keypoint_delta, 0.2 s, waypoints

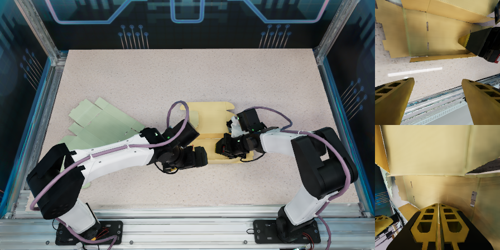R 112 937 439, -61 77 15, 78 62 0, 0. L 7 866 362, 37 92 16, 93 -38 3, 84. Camera 951, 0 86 50, 100 0 0

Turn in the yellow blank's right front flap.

R500506498501502497501502496 L499500500504497503496501503
